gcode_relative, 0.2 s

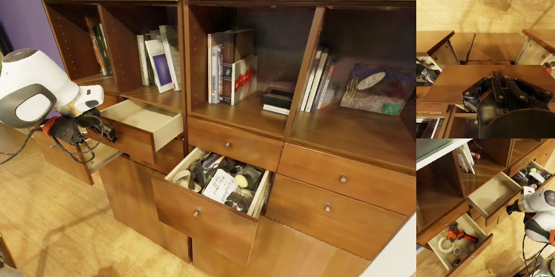R 441 16 -74, 46 2 -89, -6 100 -1, 13. Camera 101 -595 320, 72 44 -53, 53 -85 2

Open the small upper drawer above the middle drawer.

G91 G1 X-5.9 Y-0.5 Z0.0 A0.0 B0.0 C0.0 S0.0
